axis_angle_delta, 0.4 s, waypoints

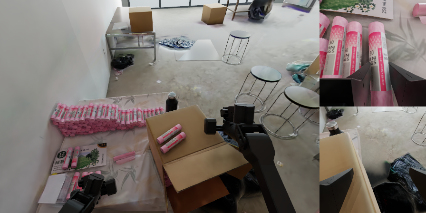R 356 -292 296, 80 -2 -60, -3 -100 -1, 86. L 184 286 28, 60 18 -78, 28 -96 0, 22. Camera -61 -25 819, 71 1 -71, 0 -100 -1

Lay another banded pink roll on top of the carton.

right position: 0.0 0.0 0.0; rotation: -0.15 -0.99 -0.02 0.2
left position: 0.1 -0.1 1.3; rotation: 0.42 -0.69 0.59 0.1; gripper: 1.4
